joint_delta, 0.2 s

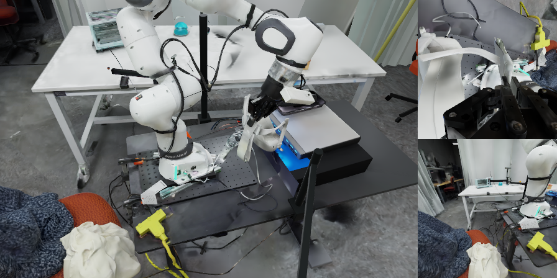R joints 114 -37 46 -144 11 92 -141, 261 -111 292, -45 -3 -89, -85 -28 44, 10. Camera -73 -768 888, 20 71 -68, 96 -27 0

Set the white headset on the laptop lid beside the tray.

R454581553603478459561491
